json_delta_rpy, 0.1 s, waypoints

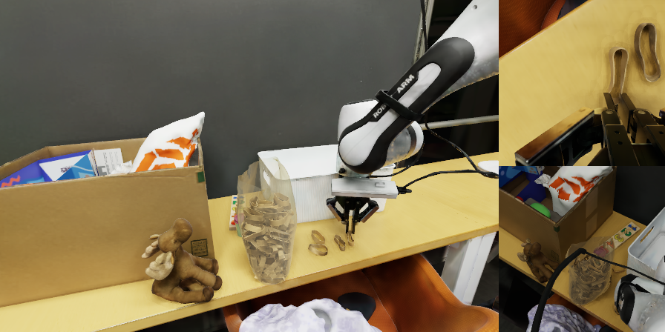R 668 -95 23, -2 -2 -100, 79 61 -3, 11. Camera 368 470 427, 75 -56 -34, -61 -79 -4

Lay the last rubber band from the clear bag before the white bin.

{"arm": {"position": {"x": 1.0, "y": 2.7, "z": -4.2}, "rotation": {"roll": 1.3, "pitch": -1.0, "yaw": -0.3}, "grip": 0.28}}
